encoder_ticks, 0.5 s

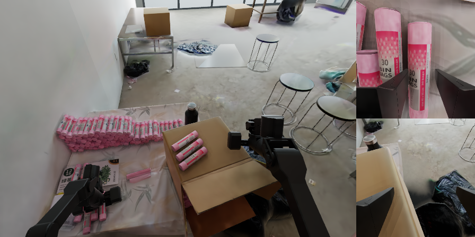R joints -1 69 76 -44 0 1, 356 -292 295, 80 -2 -60, -3 -100 -1, 86. L joints 9 72 36 -47 -1 -9, 196 320 20, 11 4 -99, 31 -95 -1, 34. Camera -61 -25 819, 71 1 -71, 0 -100 -1
2037,2838,2918,1549,2048,2058,86,2151,2870,2455,1516,2032,1946,34

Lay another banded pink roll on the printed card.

2037,2838,2918,1549,2048,2058,86,2147,2865,2462,1505,2031,1942,14
